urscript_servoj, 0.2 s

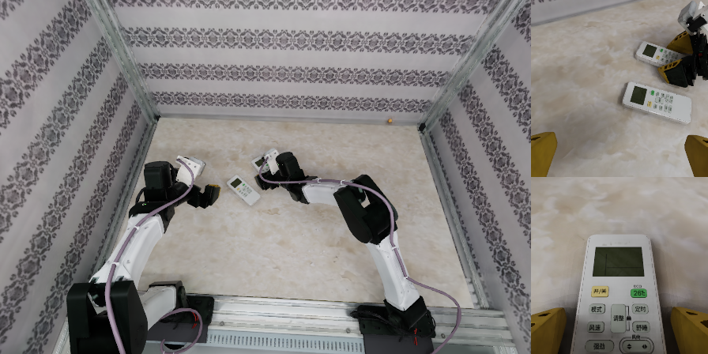R joints 38 137 86 15 -2 -1, 479 71 12, 62 52 -58, 65 -76 0, 74. L joints 5 67 38 -11 26 19, 337 265 156, 73 -36 -58, -43 -90 1, 92. Camera -88 45 872, 53 3 -85, 5 -100 -1
servoj([0.6586, 2.3924, 1.5021, 0.2690, -0.0389, -0.0218]) # right
rq_move(51) # right
servoj([0.0854, 1.1671, 0.6647, -0.1887, 0.4492, 0.3248]) # left
rq_move(3) # left

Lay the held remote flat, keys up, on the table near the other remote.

servoj([0.6553, 2.2610, 1.4743, 0.1630, -0.0452, -0.0202]) # right
rq_move(28) # right
rq_move(0) # left
